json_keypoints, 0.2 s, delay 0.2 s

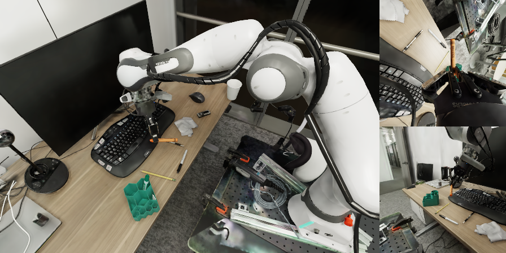R 624 104 187, -43 27 -86, -73 46 51, 14. Camera 235 444 837, 36 -55 -76, -84 -54 0
{"arm": {"points": [676.1, 71.1, 290.0, 636.6, 96.0, 178.1, 611.9, 111.7, 195.5]}}

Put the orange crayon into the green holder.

{"arm": {"points": [660.9, 150.6, 294.8, 606.4, 193.6, 196.5, 589.3, 190.4, 206.5]}}
